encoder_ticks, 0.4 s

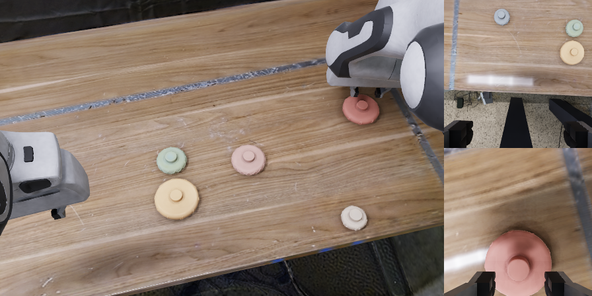R joints -10 38 -7 -108 7 145 40, 604 -427 64, -1 0 -100, -28 -96 0, 41. L joints 1 -38 1 -158 -1 120 45, 331 257 312, 0 -2 -100, 3 -100 2, 78. Camera 18 57 888, 53 -13 -84, -24 -97 0
1938,2477,1971,821,2130,3696,2505,41,2057,1611,2059,247,2042,3413,2562,78

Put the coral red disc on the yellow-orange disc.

1933,2506,1978,825,2134,3720,2501,42,2057,1611,2059,247,2042,3413,2562,78
